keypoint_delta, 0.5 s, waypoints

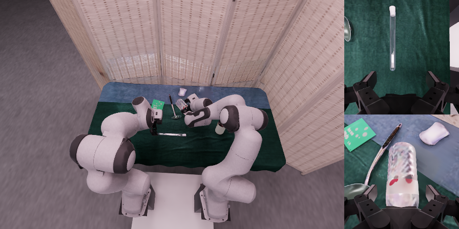R 113 1181 800, -33 82 46, 82 1 57, 85. L -103 1102 575, 26 97 -2, -6 0 -100, 85. Camera 1254, 0 85 53, 100 0 0

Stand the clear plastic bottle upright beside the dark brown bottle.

R494539512533501524466499479 L500500500500500500500500500
